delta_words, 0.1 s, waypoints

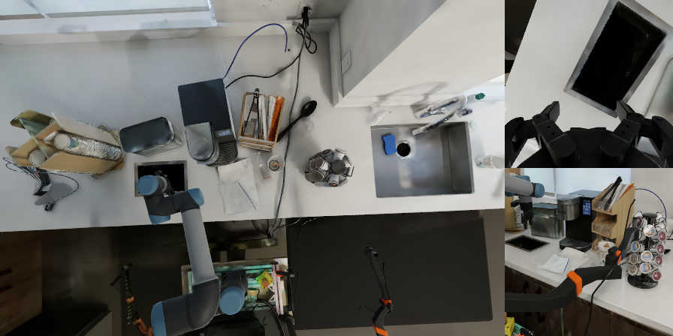R -406 1323 -5, 0 100 0, -53 0 85, 85. Camera 1470, 0 100 6, 100 0 0

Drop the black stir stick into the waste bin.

R right 5 up 13 near 10 tipaway 0 open 1
